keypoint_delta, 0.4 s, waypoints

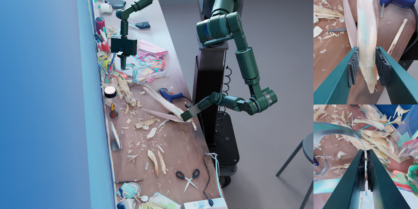R -195 1444 1832, -5 87 -49, -89 18 42, 4. L 155 1496 1484, -37 83 42, 74 0 67, 25. Base. Camera 1577, 0 69 72, 100 0 0

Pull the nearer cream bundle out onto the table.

R518523464453505515465500519 L479496377527498505557497551
